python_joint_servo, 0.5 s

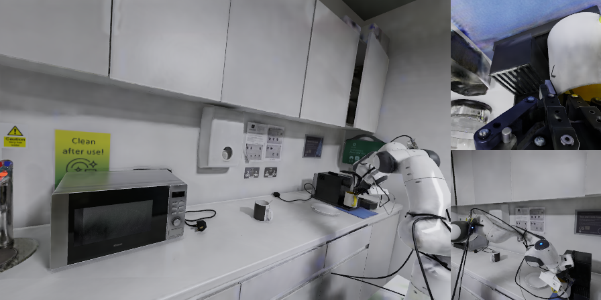R joints -34 31 -19 -93 51 149 -65, 532 -601 127, 54 -26 -80, 38 92 -4, 9. Camera -132 960 489, 86 -50 -9, -49 -87 10
arm.servo_j([-0.593, 0.538, -0.340, -1.628, 0.890, 2.595, -1.129])
arm.gripper.move(0.009)

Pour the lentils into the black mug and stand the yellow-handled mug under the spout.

arm.servo_j([-0.605, 0.661, -0.338, -1.463, 0.882, 2.543, -1.065])
arm.gripper.move(0.000)
